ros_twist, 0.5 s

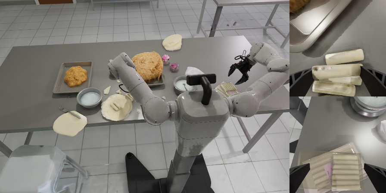R 410 -433 172, -6 44 -90, 99 14 0, 89. L 485 292 42, 12 -12 -98, -72 -70 0, 77. Camera -529 318 1125, 66 -7 -75, -11 -99 0

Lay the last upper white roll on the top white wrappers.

right_twist: {linear: {x: 0.000, y: 0.000, z: 0.000}, angular: {x: 0.00, y: 0.00, z: 0.00}}
right_gripper: {position: 0.090}
left_twist: {linear: {x: 0.000, y: -0.001, z: 0.038}, angular: {x: 0.00, y: 0.00, z: 0.00}}
left_gripper: {position: 0.074}
